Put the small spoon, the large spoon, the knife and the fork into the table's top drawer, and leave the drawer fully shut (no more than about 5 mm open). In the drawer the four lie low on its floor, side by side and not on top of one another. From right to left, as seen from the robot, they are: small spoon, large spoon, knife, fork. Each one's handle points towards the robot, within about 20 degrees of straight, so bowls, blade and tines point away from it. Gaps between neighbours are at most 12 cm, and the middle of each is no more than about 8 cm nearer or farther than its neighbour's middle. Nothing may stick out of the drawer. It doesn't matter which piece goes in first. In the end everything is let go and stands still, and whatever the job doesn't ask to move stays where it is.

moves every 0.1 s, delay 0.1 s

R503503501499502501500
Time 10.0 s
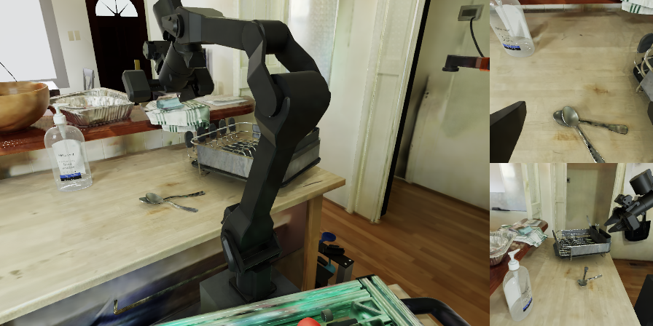C523 R450537431454564562581502558087

R510512505495506502500
R521524510490513505500
R531536513485520508500
R540546512482526510500
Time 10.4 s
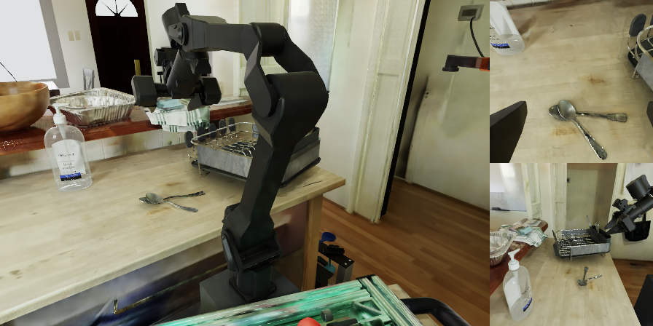C523 R458546434461569561589513543086

R547551509480530512500
R552555504479534514500
R553557497478536516500
R553557490479537517500
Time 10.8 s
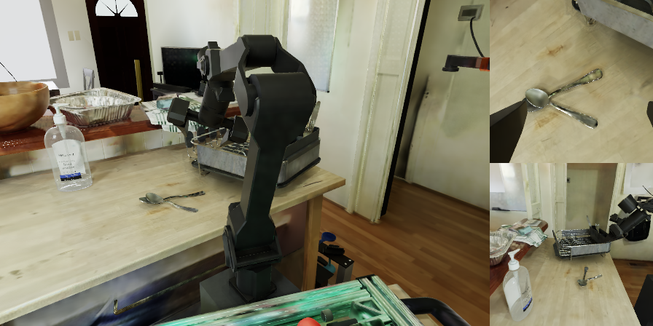C523 R481571435475581553591538484086

R550553484480538517500
R543549480482536516500
R535541478485533515500
R527534479488528513500
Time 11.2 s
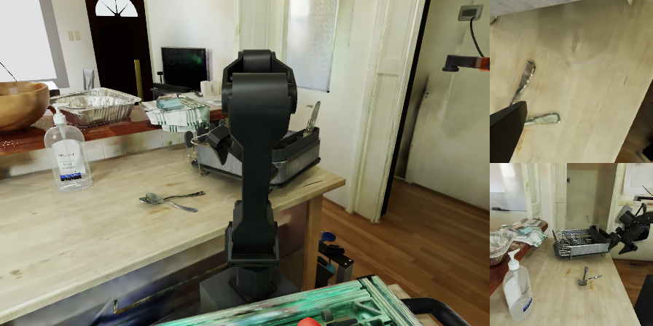C523 R496588428481588544565545439086

R519524483491521509500
R511514490495512506500
R504505496498505502500
hold
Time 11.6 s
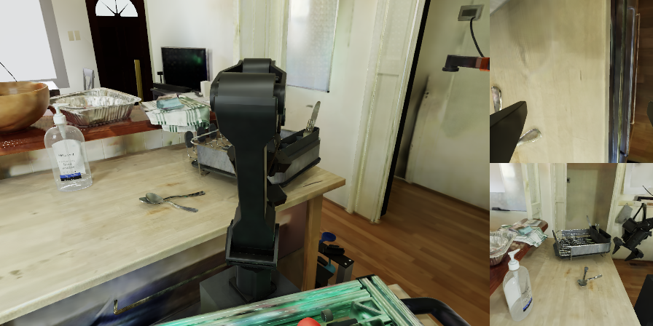C523 R501594423481590540547544424086

hold
hold
hold
R501500500500501501500
